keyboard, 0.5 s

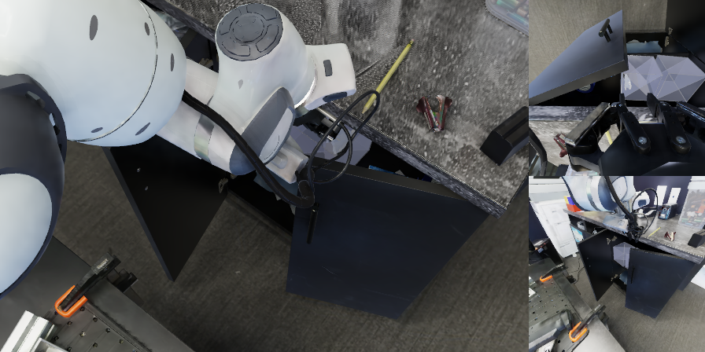R 75 739 485, 25 93 27, -78 3 63, 36. Camera 733, 0 88 47, 100 0 0

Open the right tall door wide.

> d4 f35 s14 k1 e1 j1 x1
